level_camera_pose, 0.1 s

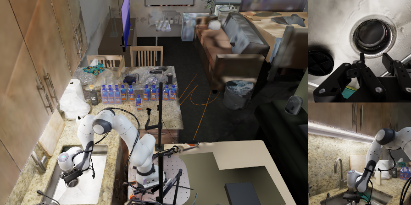R -668 1569 995, -14 97 18, -79 0 -61, 37. Camera 1626, 0 63 78, 100 0 0
R333892499486597518421500439037

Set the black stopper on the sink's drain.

R342889508490598518413500450036
